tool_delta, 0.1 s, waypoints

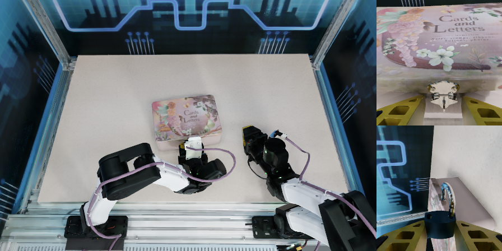R 188 842 463, -34 31 89, 14 95 -28, 23. L -3 911 451, -14 31 94, 99 1 14, 33. Camera 967, -1 86 50, 100 1 0

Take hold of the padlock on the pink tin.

R500500500500501499477 L497499502501500501501
